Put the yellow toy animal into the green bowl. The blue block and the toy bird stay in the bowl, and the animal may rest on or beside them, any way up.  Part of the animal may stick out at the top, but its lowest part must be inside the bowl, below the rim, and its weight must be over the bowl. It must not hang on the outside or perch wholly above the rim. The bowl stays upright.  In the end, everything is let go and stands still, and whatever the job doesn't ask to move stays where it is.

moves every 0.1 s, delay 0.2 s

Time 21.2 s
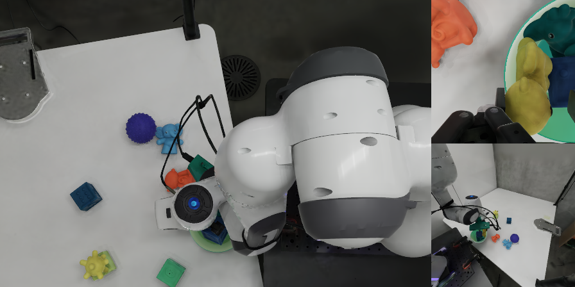C578 R489782263499600499578500438058e536617275

R505435504502499499517
R507425506502498499517
R509430505502498499526
R510438504502497499517
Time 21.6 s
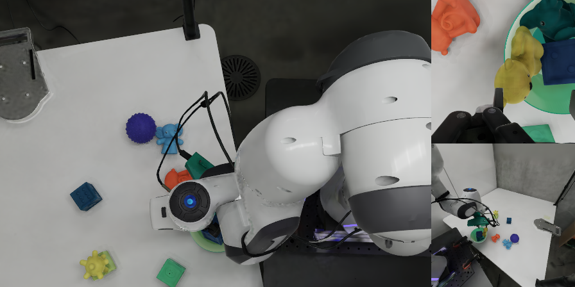C578 R488769262499600498577499436066e548611275

R510460503501497499512
R509479501500497499506
R508493498
R507500495499498498500
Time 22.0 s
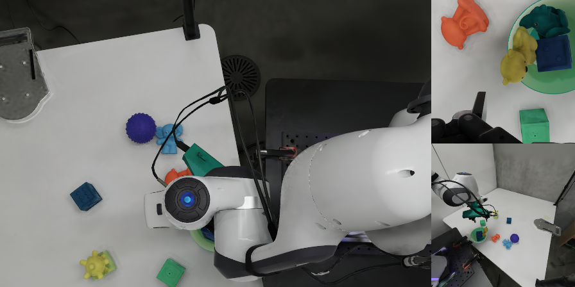C578 R488752264499600501577501436088e569605268

R506502494498498498500
R504502493498498498500
R503501494
R501500496
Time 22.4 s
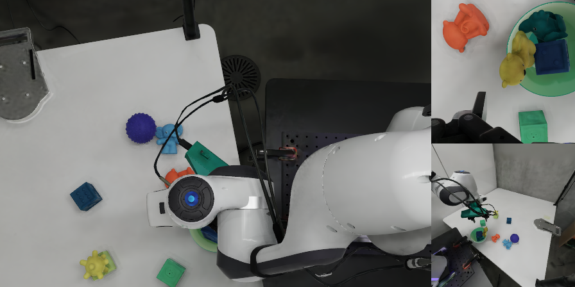C578 R490751264499600501578501437088e572604267

R500500497
hold
hold
hold
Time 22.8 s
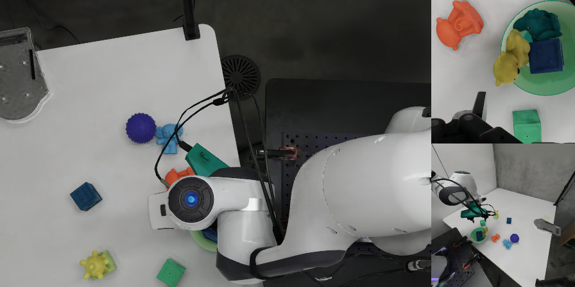C578 R490751263500600500579500438088e572604267

hold
hold
hold
hold
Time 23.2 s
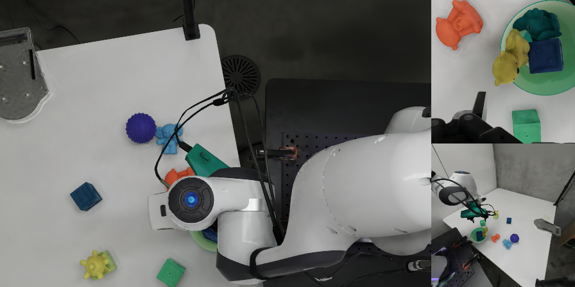C578 R490751263500600500579500438088e572604267

hold
hold
hold
hold
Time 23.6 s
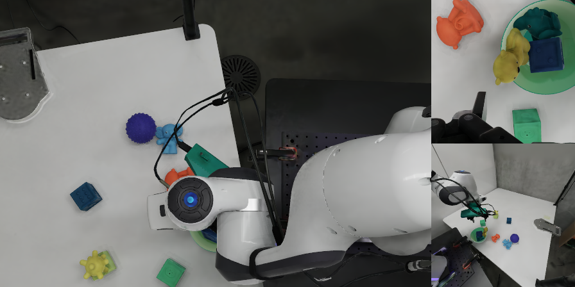C578 R490751263500600500579500438088e572604267

hold
hold
hold
hold
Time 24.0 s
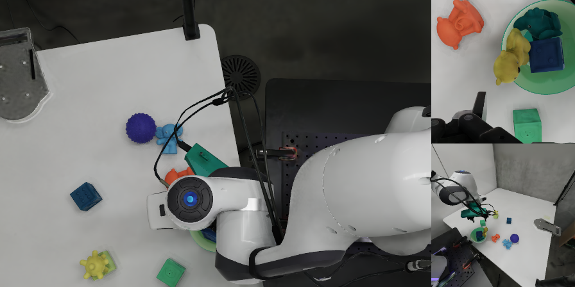C578 R490751263500600500578500438088e572604267

done
